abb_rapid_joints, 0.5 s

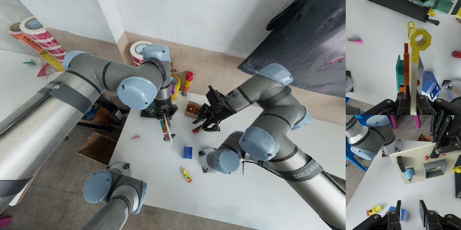R joints -58 -45 -129 -84 127 -49, 181 -157 313, -18 60 -78, 97 -1 -24, 33. L joints -117 -82 -103 -100 79 -33, 241 -19 268, -32 -5 -95, 13 -99 1, 8. Camera 69 6 762, 37 -13 -92, -15 -99 7
T_ROB_R: MoveAbsJ [-57.8,-45.2,-129.4,-83.9,127.1,-49.2], vmax, fine, tool0;
T_ROB_R: g_MoveTo 32.7;
T_ROB_L: MoveAbsJ [-116.7,-82.3,-103.2,-100.1,79.3,-32.8], vmax, fine, tool0;
T_ROB_L: g_MoveTo 7.5;

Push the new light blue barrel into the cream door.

T_ROB_R: MoveAbsJ [-57.7,-45.2,-129.5,-83.8,127.1,-49.2], vmax, fine, tool0;
T_ROB_R: g_MoveTo 33.2;
T_ROB_L: MoveAbsJ [-123.1,-88.0,-95.4,-101.8,85.2,-23.7], vmax, fine, tool0;
T_ROB_L: g_MoveTo 0.0;
